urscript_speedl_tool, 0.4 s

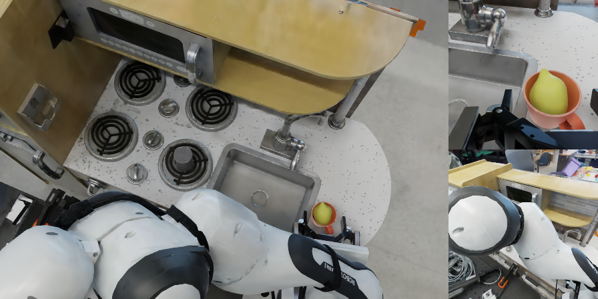R 229 1047 218, 13 44 89, 99 1 -14, 85. Camera 1081, 0 94 34, 100 0 0

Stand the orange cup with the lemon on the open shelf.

speedl(in_tool([-0.001, -0.001, 0.001, 0.00, 0.00, 0.00]), a=5)
rq_move(10)
